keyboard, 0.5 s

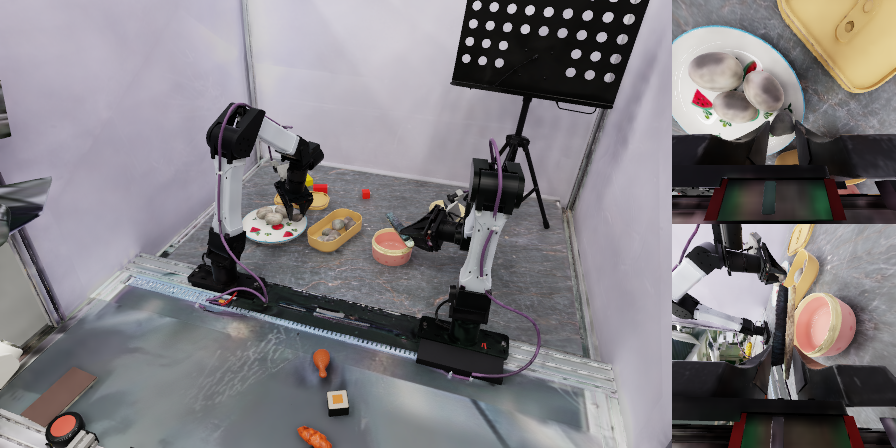R 195 713 1014, -80 17 58, 36 91 22, 32. L -124 778 1209, -20 92 32, 86 1 52, 38. Camera 817, 0 56 83, 100 0 0

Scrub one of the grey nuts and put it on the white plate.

R> x32 L> a1 r4 s2 z15
